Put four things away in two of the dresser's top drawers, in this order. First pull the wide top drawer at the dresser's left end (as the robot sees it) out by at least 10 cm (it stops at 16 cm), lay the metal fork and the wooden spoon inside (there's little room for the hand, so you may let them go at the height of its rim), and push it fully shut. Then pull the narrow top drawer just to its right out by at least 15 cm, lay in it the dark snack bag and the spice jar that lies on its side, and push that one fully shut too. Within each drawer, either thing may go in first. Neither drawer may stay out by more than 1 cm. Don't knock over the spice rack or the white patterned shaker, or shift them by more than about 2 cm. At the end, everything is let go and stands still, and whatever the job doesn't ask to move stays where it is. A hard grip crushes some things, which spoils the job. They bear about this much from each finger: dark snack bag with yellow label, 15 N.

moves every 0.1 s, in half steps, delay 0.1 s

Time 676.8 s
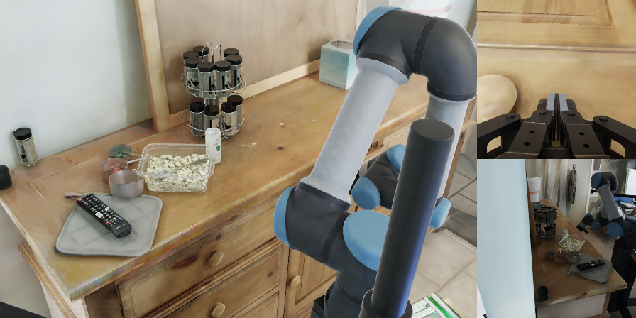C535 R576746554460579547424500435001

R481500522
R486500515
R491500509
R492500507
R494500504
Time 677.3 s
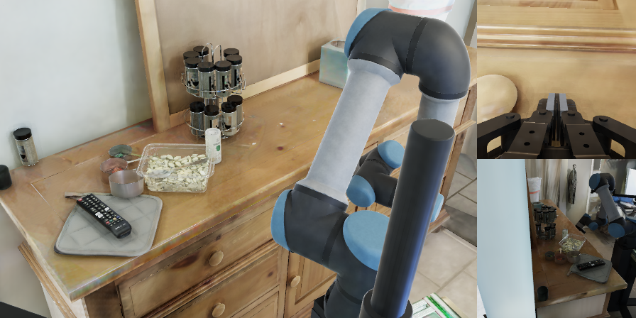C535 R572746559460579547424500435001

hold
R500500500
R500500500
hold
hold
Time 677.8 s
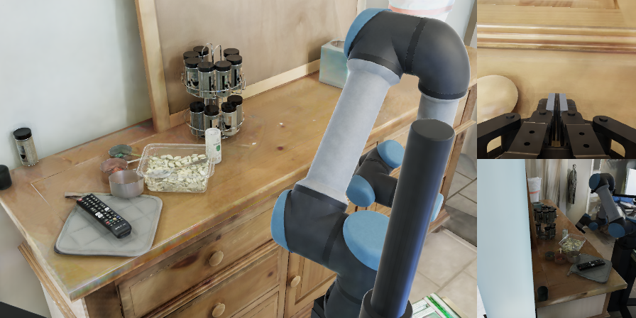C535 R572746559460579547424500435001

hold
hold
R516496481
R531494464
R548470441500500500540
R556448434500500500540
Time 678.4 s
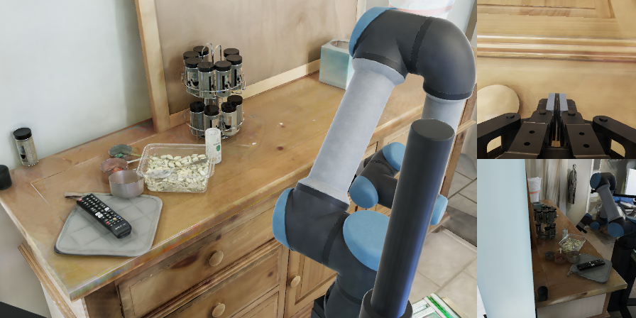C535 R575745554460579546424499435002

R551442440500502500540
R539454456500502500540
R519474478500500500540
R509488491501500498540
R501498498500500500536
